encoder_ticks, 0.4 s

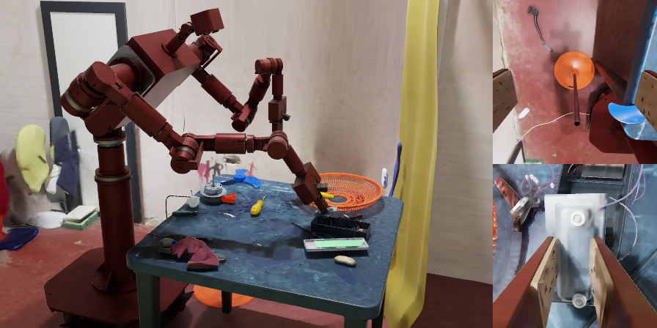R joints -4 109 88 -49 -9 58 9, 650 -65 85, 52 19 -83, 10 -98 -16, 18. L joints 0 75 -66 -110 -44 139 -46, 343 419 180, 2 -1 -100, 4 -100 1, 74. Camera 960 -1679 830, -32 88 -34, 94 34 0
2002,3290,3052,1487,1945,2710,2153,18,2052,2898,1292,792,1550,3629,1519,74

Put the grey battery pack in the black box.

2001,3290,3052,1510,1940,2684,2157,3,2052,2898,1292,792,1550,3629,1519,74
